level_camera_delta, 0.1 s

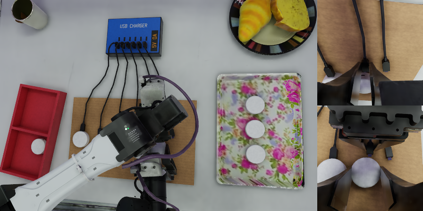R -133 676 -47, -9 37 93, 100 -2 10, 49. L -130 680 8, -3 97 25, 100 2 5, 12. Camera 705, -19 98 11, 98 19 0

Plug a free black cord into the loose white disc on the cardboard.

R506503499500502500487 L500500500500500500488
